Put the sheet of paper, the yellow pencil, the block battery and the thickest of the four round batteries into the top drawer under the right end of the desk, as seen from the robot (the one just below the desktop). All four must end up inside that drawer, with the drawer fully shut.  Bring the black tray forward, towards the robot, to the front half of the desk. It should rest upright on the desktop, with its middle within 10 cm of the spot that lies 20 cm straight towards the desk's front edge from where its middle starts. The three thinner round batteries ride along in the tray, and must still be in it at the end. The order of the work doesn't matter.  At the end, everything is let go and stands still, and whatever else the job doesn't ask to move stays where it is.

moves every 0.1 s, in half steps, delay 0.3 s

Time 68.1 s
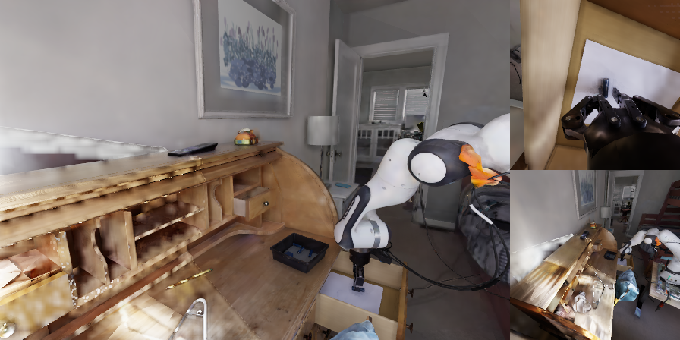C512 R597671468500600500475500403031e609520390

R500380492502478501500
R500352485501474504500
R499338482501470504500
R497334478501468504500
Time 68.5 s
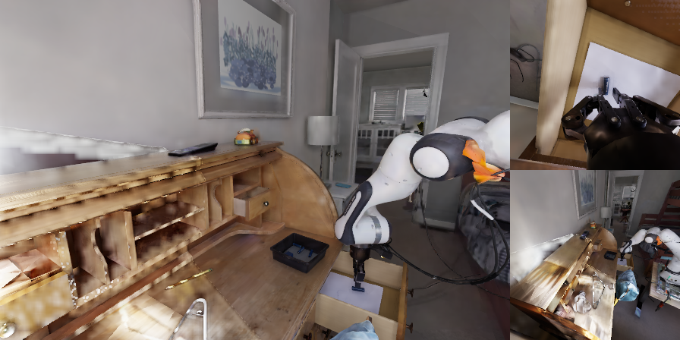C512 R597662469501600502479502402031e610514387

R482342476503464503500
R467354475503460503500
R440370475506456505508
R420384477506452505508
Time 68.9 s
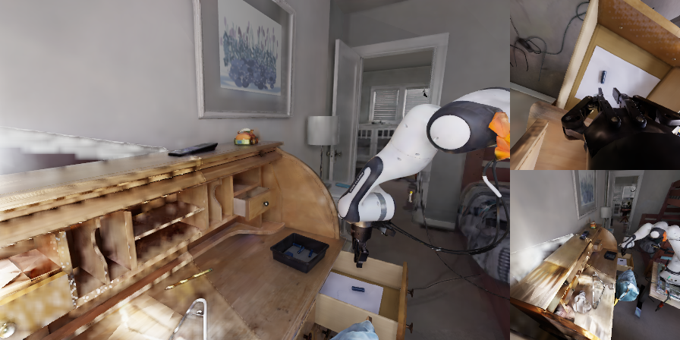C512 R595636469500600503495503400031e614497379

R411410481506454505506
R410432486505456503500
R410450492505460503500
R437470498504470501500
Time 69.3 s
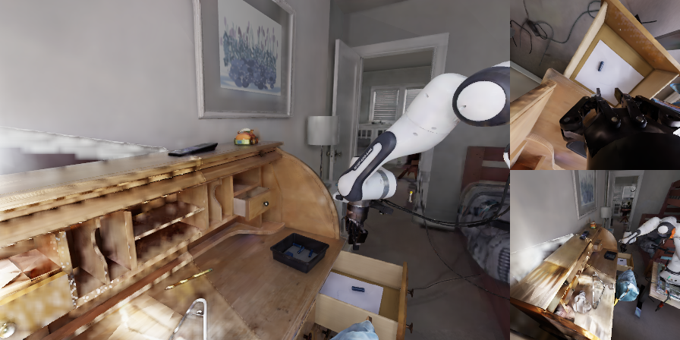C512 R586620466498600505513505401039e617488372

R431478507505470503500
R421484510505468503500
R407482512505464503500
R395490513505462503500
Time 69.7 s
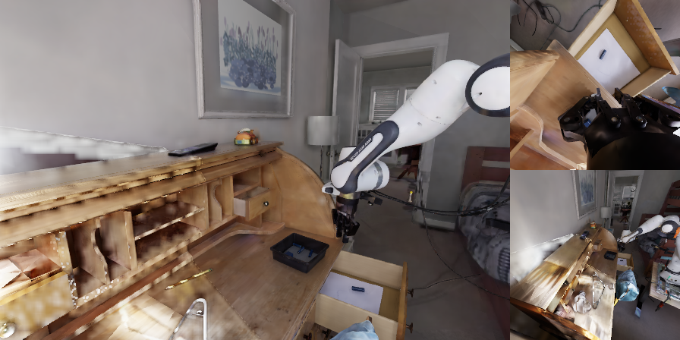C512 R575614463497600507528507404039e617485368

R390500515505462503500
R389512519505462503500
R415518522504472501500
R415522524504472501500
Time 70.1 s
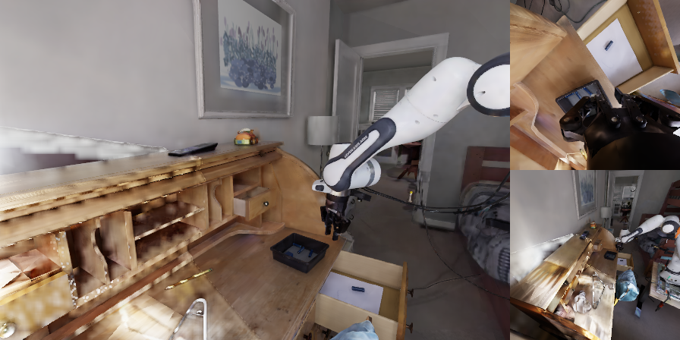C512 R561611461494599508544510411039e615486368

R409522524504470501500
R400522522505466503500
R412520521505470503500
R419520521505474503500
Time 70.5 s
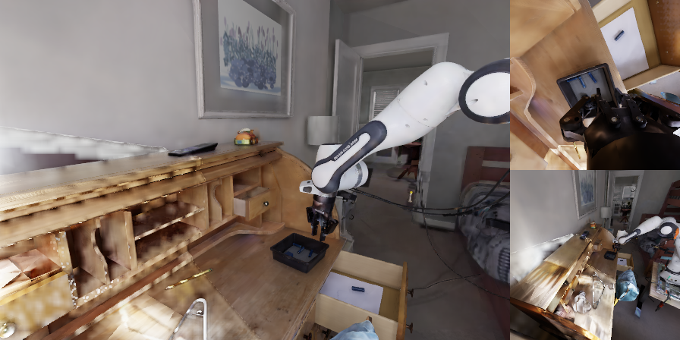C512 R551612461493599509554511416039e612490369

R429518522502476501500
R433516521502478501500
R439514521502480501500
R446514521503482503500
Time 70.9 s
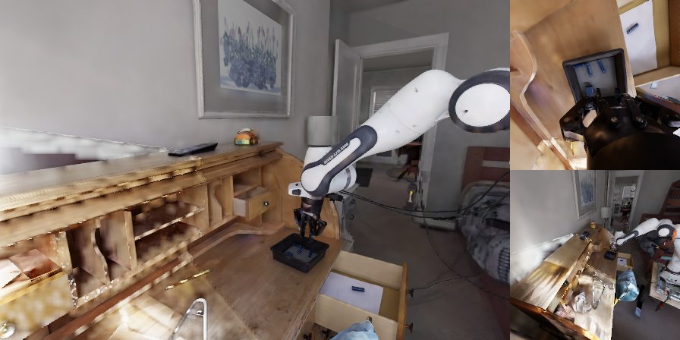C512 R541613461492599510563513423039e608494370

R453514518503484503500
R457514517501486504500
R461514516501488502500
R461512516501488502500
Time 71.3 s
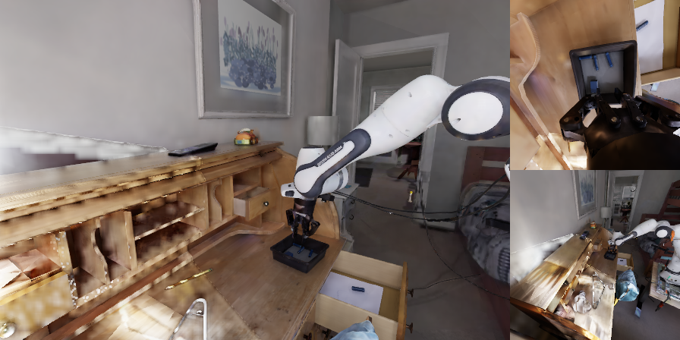C512 R535614462491599510568514428039e606497372

R461512516501488502500
R465512515501490504500
R471512515501490504500
R477512513501492502500
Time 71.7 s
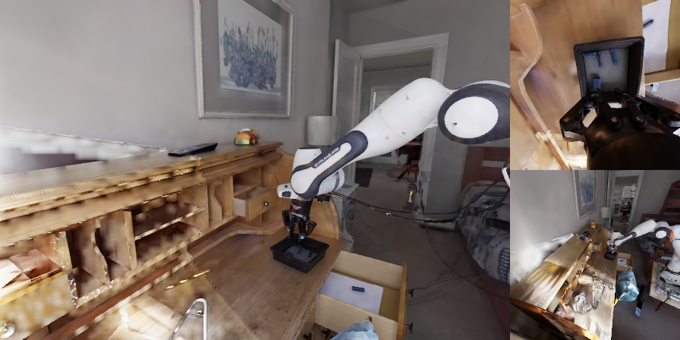C512 R532614462491599510570514430039e605498372

R479510515501494502500
R481510514501494502500
R481510514501494504500
R485510511
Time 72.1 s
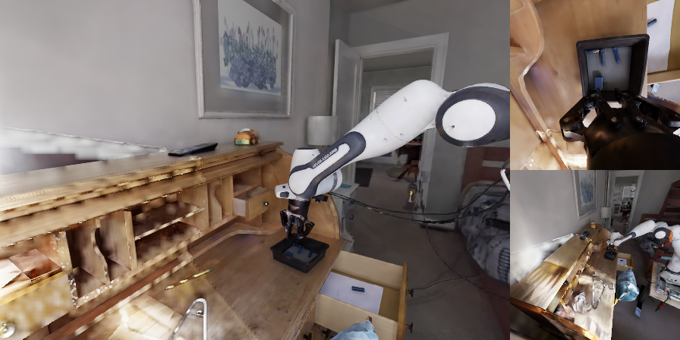C512 R531615462491599510571514431039e604499373

R488508510
R494504508
R497500505
hold
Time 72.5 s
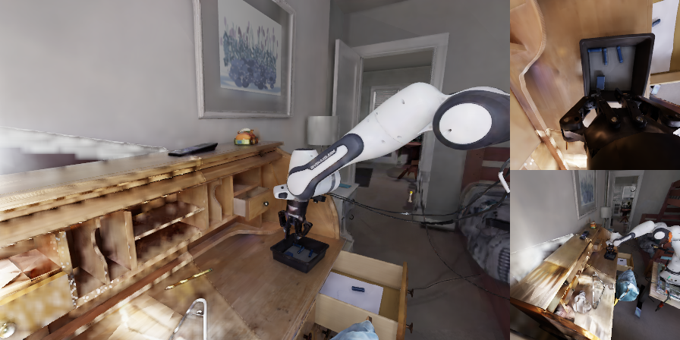C512 R529616463490599510573514433039e604501374

hold
R499498496
R499498496
hold
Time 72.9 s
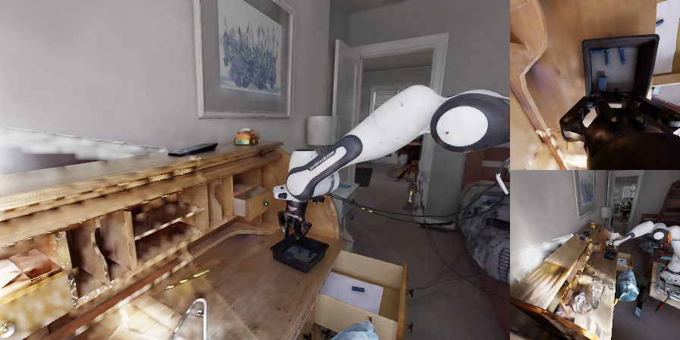C512 R529616464489599510573515433039e604502374

hold
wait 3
R503500497
R503500497
R501504498
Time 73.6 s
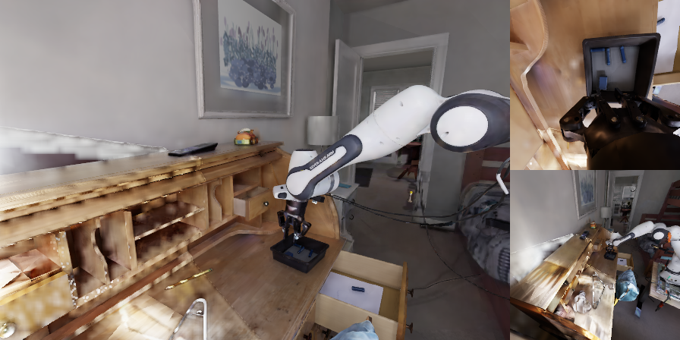C512 R528616464489599510573515433039e604502374

R501508498
R498520501499502498500
R494532502499504498500
R489550505500508500500
R486562509500510500500
R485556511502510499500
R483550514502510499500
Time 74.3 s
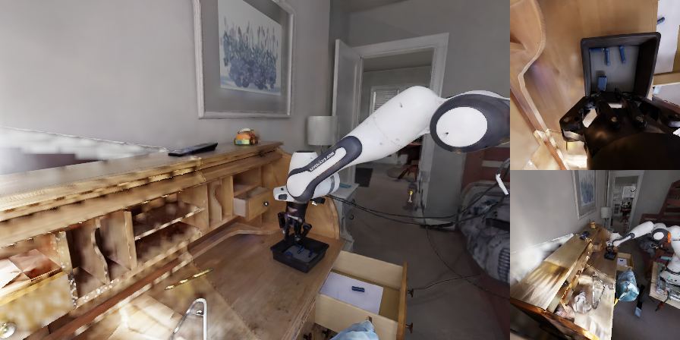C512 R529619463489599510573515433039e603503375

R482542516502508499500
R481534514502508499500
R481530514502508499500
R483528514502508499500
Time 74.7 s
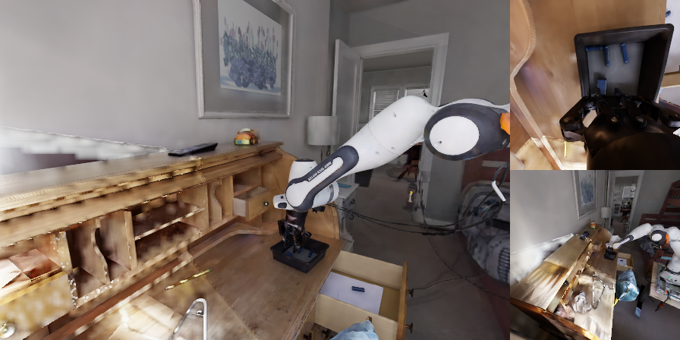C512 R529626463489599510572514432039e602507376

R483524514500508500500
R485524513500506500500
R485526513500506500500
R485526513502506499500
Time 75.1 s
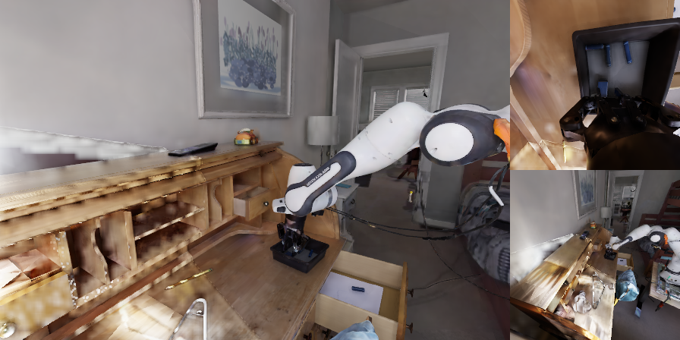C512 R528629464490599510571514431039e601509377

R485520513502506501500
R487516512502506501500
R488510510500506500500
R490510509500506500500
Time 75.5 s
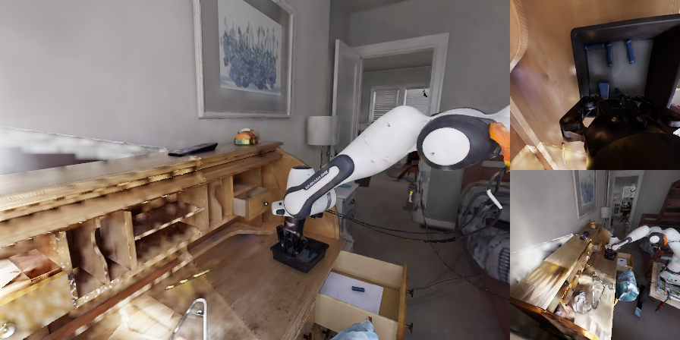C512 R528632464490599510571514431039e600511377

R490510509500506500500
R490510509500506500500
R492508507
R494506506
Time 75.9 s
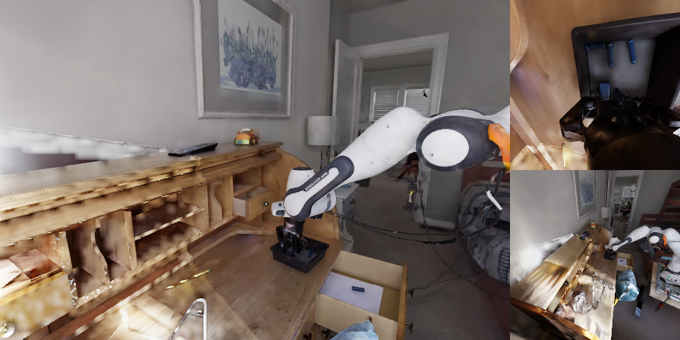C512 R527632465489599511571515431039e600512378

R497502503
hold
R504498499
R506496498
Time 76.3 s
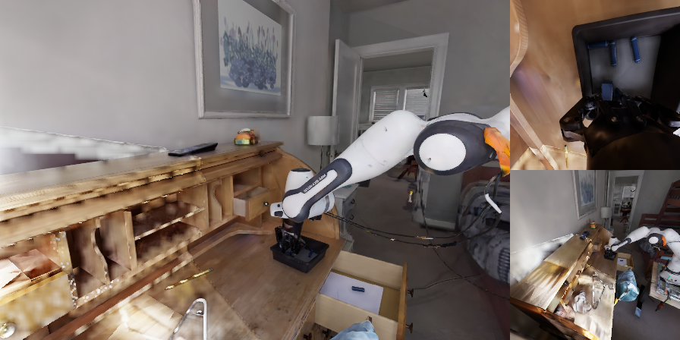C512 R526634466489599511569516429039e599513378

R506498498
R503498497
R503498497
R503498497
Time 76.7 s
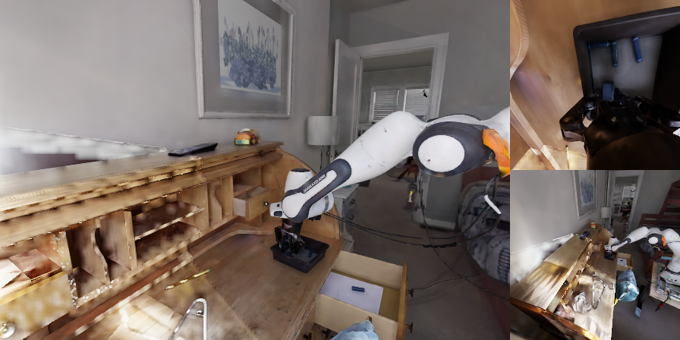C512 R526633466489599511569515429039e599514378

R504498499
R502498499
R501498498500500500461
R501498498500500500461
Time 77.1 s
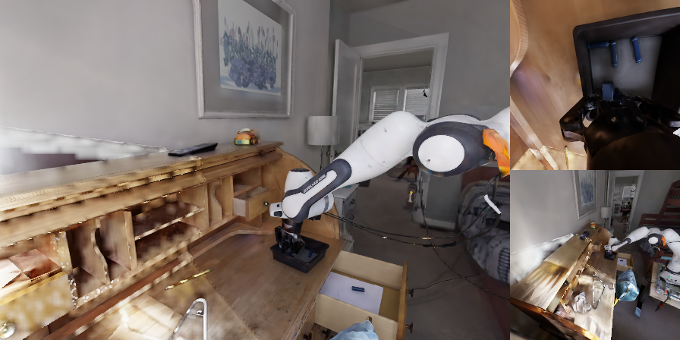C512 R526634466490599511569515429039e599514379

R501498498500500500465
R501498498500500500473
R501498498500500500473
R501498498500500500473
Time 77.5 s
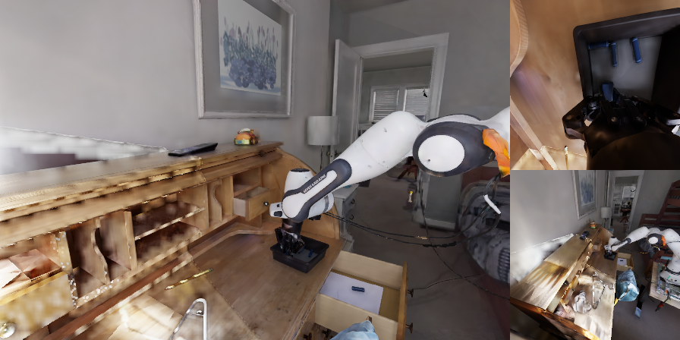C512 R526633466490599511569515430027e599513378

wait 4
R503490497
R505484496
R510462493
R515444489
R520422483
R525406478
R549414475498510499490
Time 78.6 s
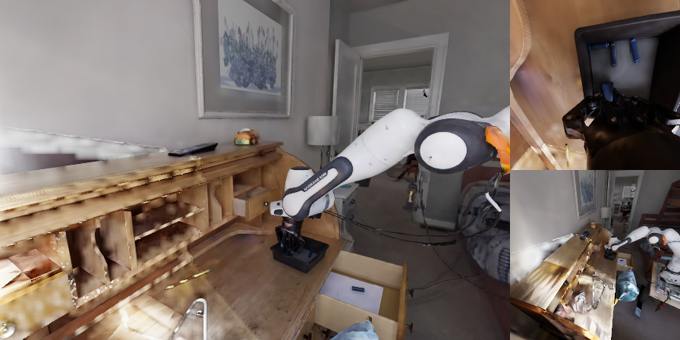C512 R526630466489599511569516430027e600510377

R570428474495518497490
R594456478494526495490
R605480482494532495490
R604494483495534497490
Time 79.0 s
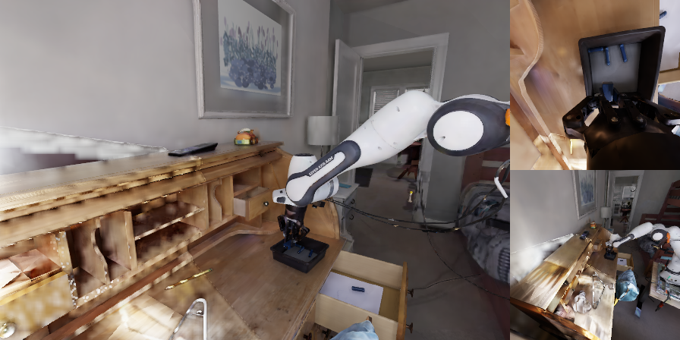C512 R530617463489599511567515427027e604502374

R602502483495534497490
R598502485496534499490
R593502488496534501490
R591504489499534502490
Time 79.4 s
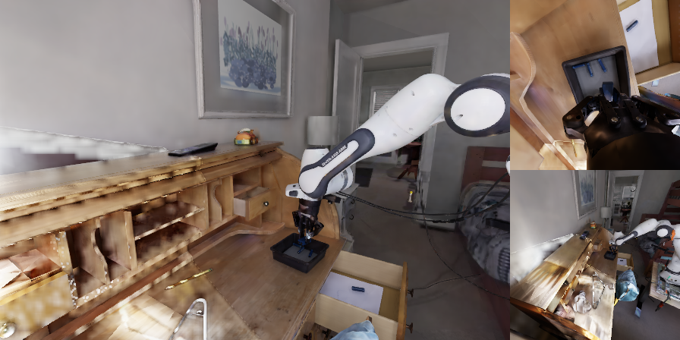C512 R547615460495600508553509416027e610493371

R591506489499534502490
R590508487499534504490
R590512485499534504490
R590516485499532504490
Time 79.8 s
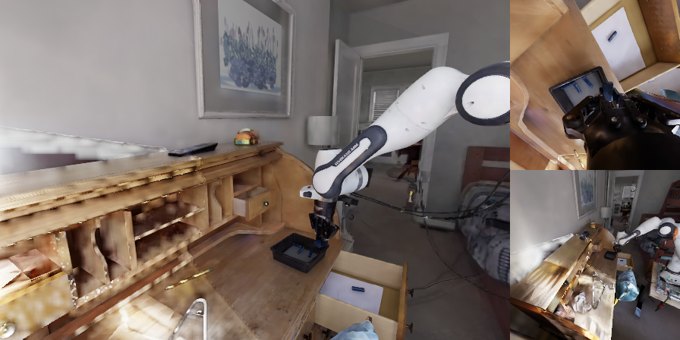C512 R560617459498600506541506409027e614489370

R590518485499532504490
R582530487499532504490
R577540491499532504490
R560540496501528504490
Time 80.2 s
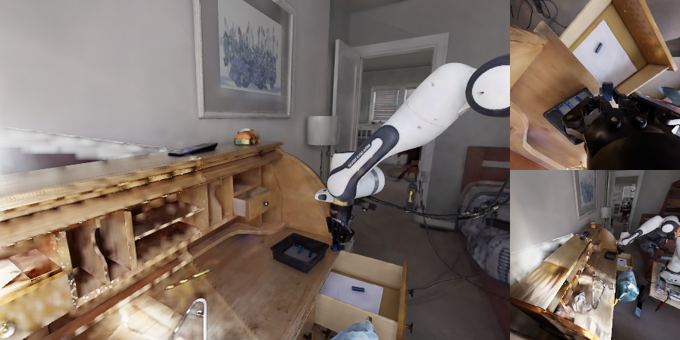C512 R574620455500600503527503404027e618486369

R542554502501524504490
R528570508503522503490
R519576513503520503490
R508592519502518501490
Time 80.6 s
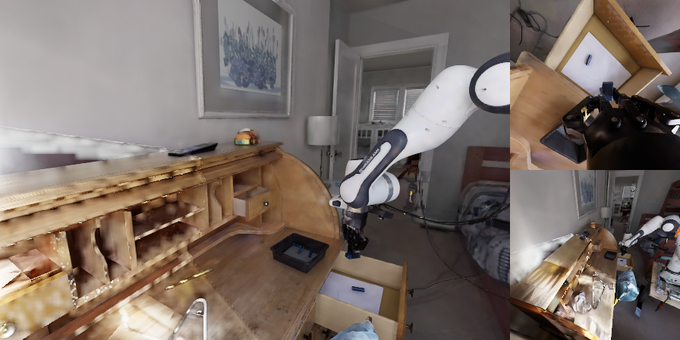C512 R585626452500600501513501401027e619485370

R501600523502516501490
R494606527502516501490
R491582532505512503490
R490586536505512503490
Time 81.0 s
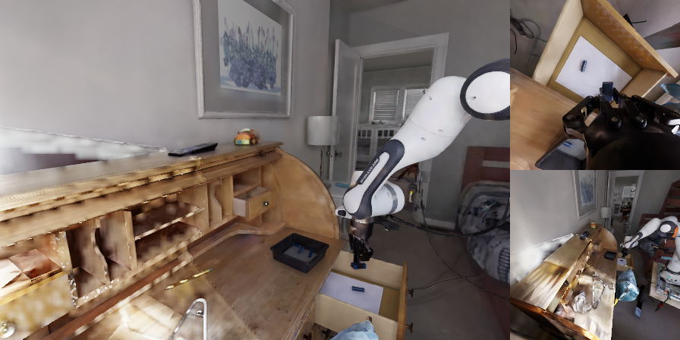C512 R589637449501600499506499400027e618489373

R488590537505512503490
R488596537505514503490
R490584535505512503490
R492580534505510503490
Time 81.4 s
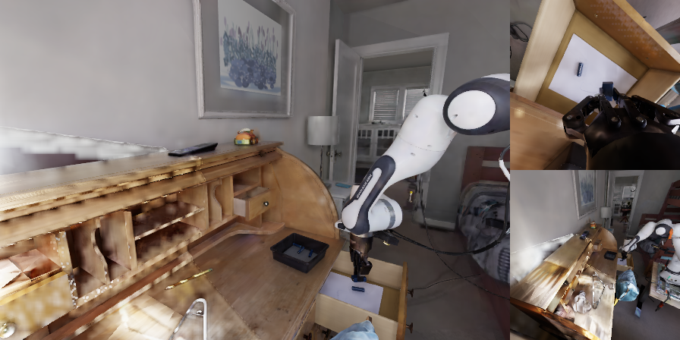C512 R589648449501600498501498400027e614496378

R492572534505510503490
R492564536505508503490
R492558534505508503490
R492546534505506503490
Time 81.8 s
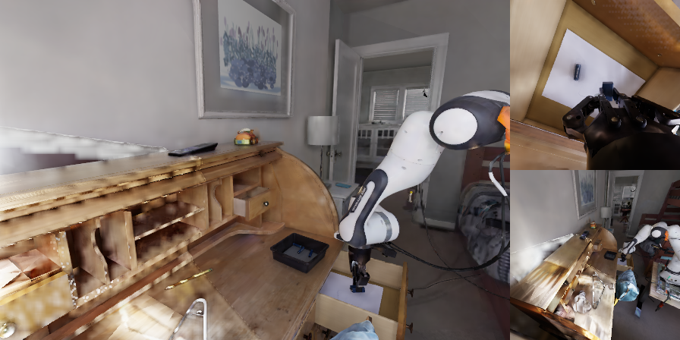C512 R588659449502600498497498400027e612504383

R493540531505506503490
R493536531506504505490
R493536531506504505490
R495536531507504504490
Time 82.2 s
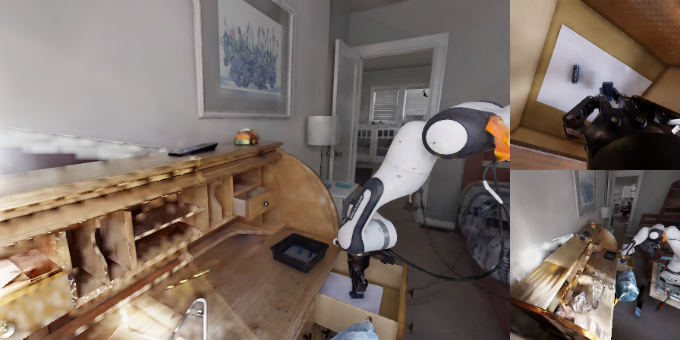C512 R588665449502600497496497400027e611508385

R497536530507504502490
R496536528505502503490
R496530526505502503490
R494524529505504503490
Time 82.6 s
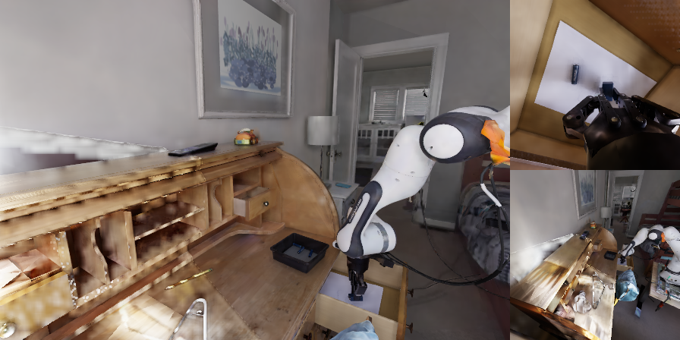C512 R588667450501600498495498400027e610510386

R496520528507504502490
R496518528507504502490
R497516526505504503490
R497516526505502503490
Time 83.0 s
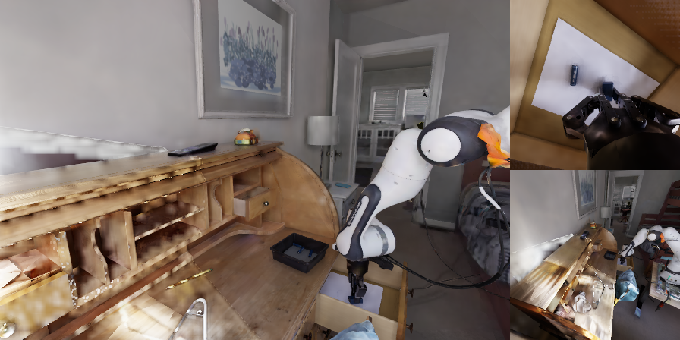C512 R588669450501600497495497400027e610512387

R499514523
R499512517
R501508510
R501502504
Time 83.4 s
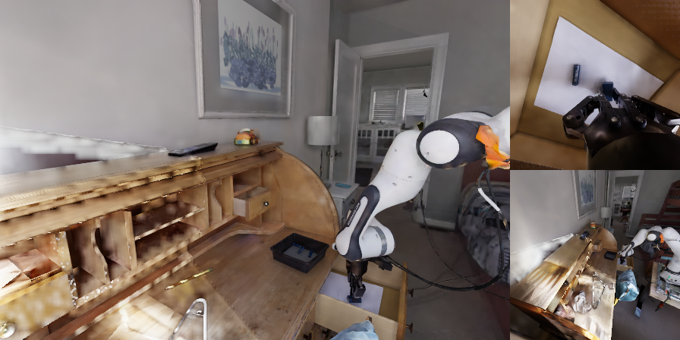C512 R587670452501600499493499400027e610513387

hold
R502494499
R502496499
R504496499
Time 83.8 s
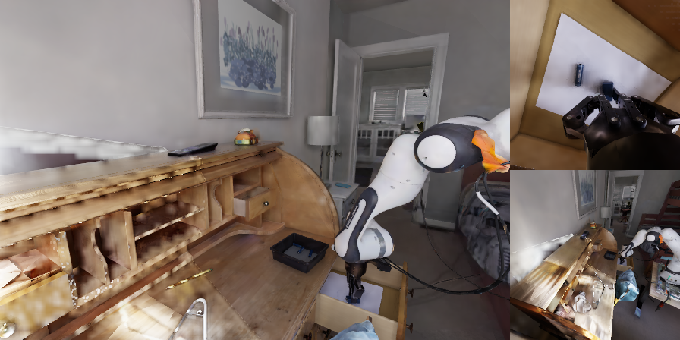C512 R587671453500600500493500400027e610515388

R503496497
R501496498
R501496498
R501496498
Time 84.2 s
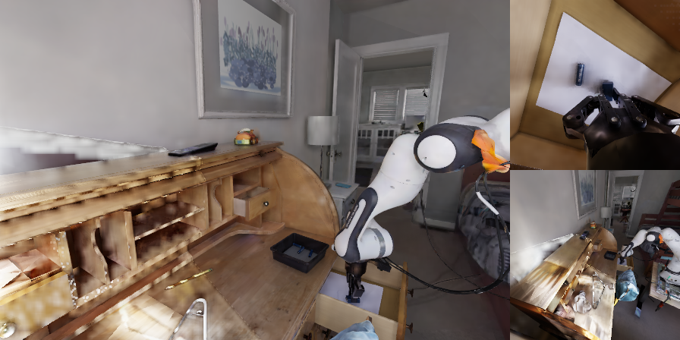C512 R587671454500600500494500400027e610515388

R501496498
R501496498500502500518
R501496496500502500518
R501496496500502500518
R501496496500500500510
R501496496
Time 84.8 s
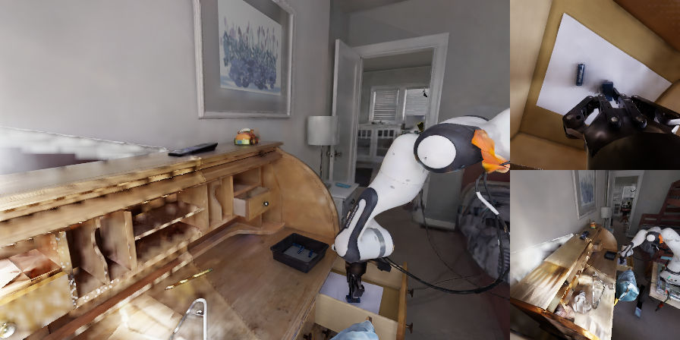C512 R587671454500600500494500400039e610515388

R501498496
R501498496
hold
hold
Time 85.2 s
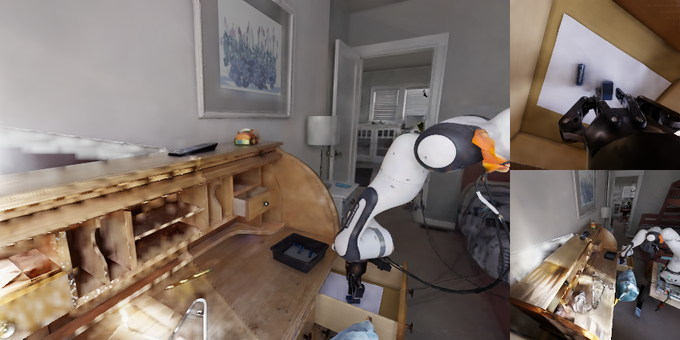C512 R587671454500600500494500400045e610514388

hold
hold
hold
R498492501
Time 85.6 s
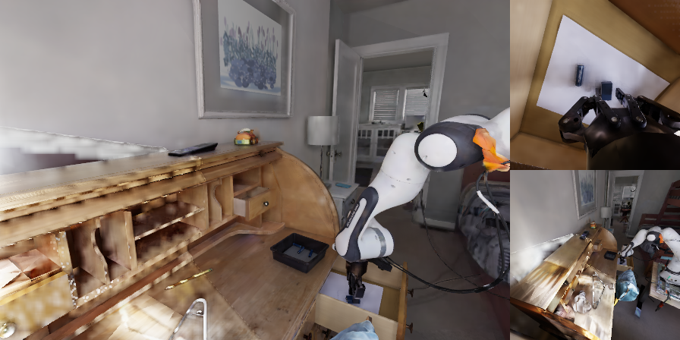C512 R588671453500600500494500400045e610513388

R498482501
R499450498
R501422496
R504384493
R507358488
R507342481
R508336477
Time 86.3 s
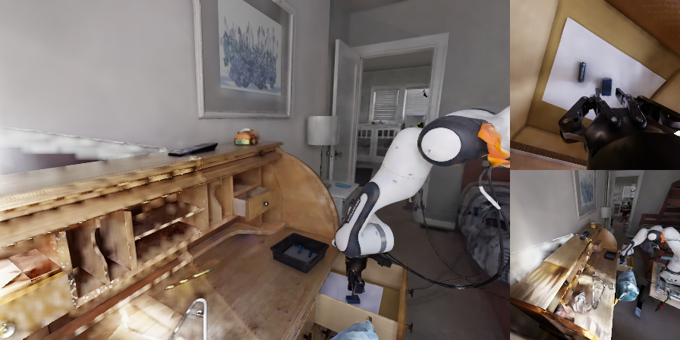C512 R586663454499600502494502400045e611507385

R494346468496504499500
R482358462496504501500
R456380451497504505492
R435396447498504507492
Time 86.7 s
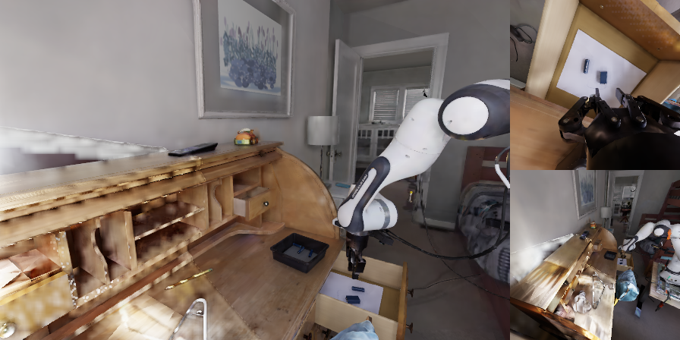C512 R585637454497600502495501400045e616492375

R427420447499504509495
R426438450499504509500
R427452453499504509500
R450468467497506505500
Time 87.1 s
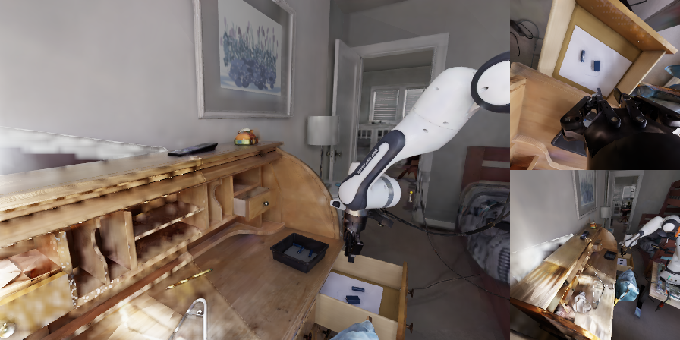C512 R574622447492600502495502400036e620483366

R447470470498506507500
R439466471497506509500
R425462467497506511500
R440468475499506509500
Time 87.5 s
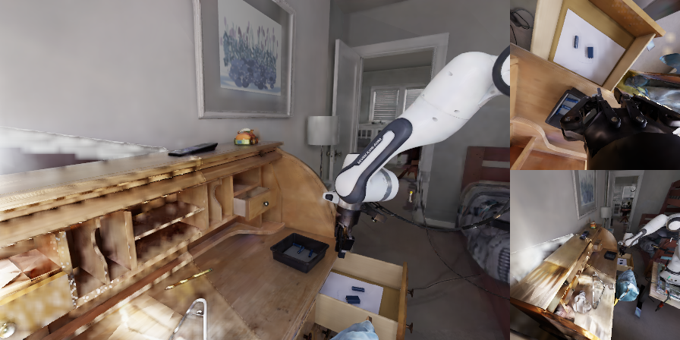C512 R565616442487599502495502400036e621479362

R435472478499506511500
R428474482500506513500
R418476485500508515500
R405482491501506516500
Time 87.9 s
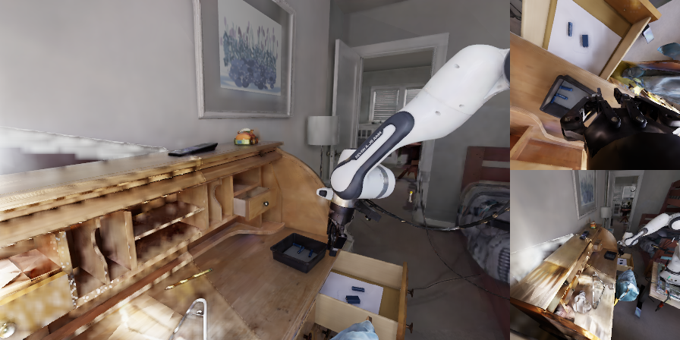C512 R556612437483598502495501400036e621478360

R397486498500506519500
R395494505500506519500
R392506516501506518500
R391518527502504520500
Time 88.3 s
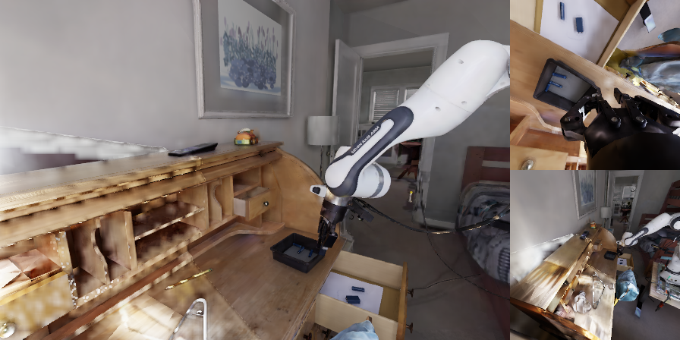C512 R543608433474596503494501400036e620478358

R389528532502504520500
R416528532500502515500
R414530535501500516500
R409528536501500518500
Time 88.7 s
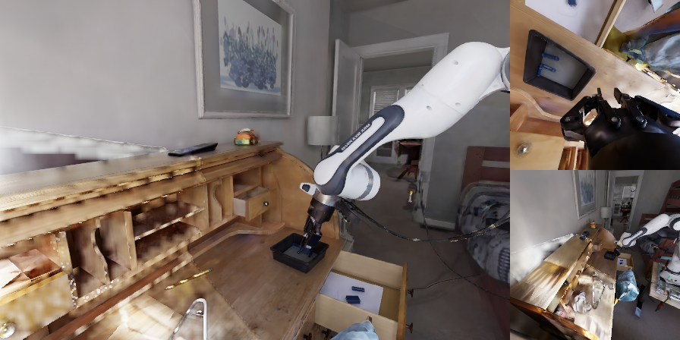C512 R530607432466594504491501400036e617480360

R396528536503500522500
R414526533501500516500
R410528534501502516500
R404528536501502518500
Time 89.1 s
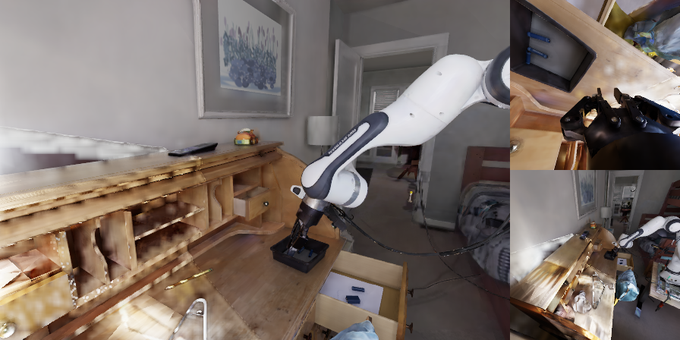C512 R519609434458591505491501400036e613485364

R392528535501502523500
R411526531501500518500
R410528534501500518500
R404528536500502521500
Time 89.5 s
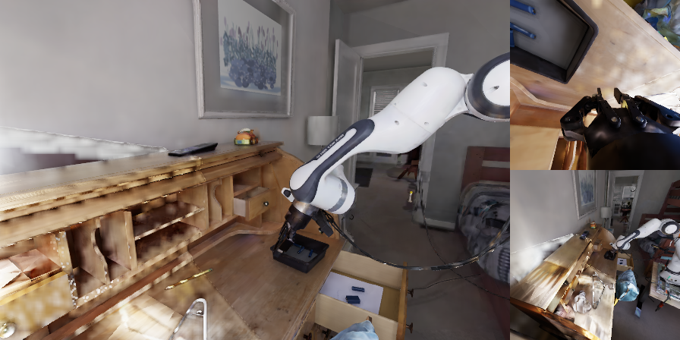C512 R506612435451587506490501401036e609492368

R392528537501502525500
R412526533500502521500
R411528536502502520500
R405528538502502520500
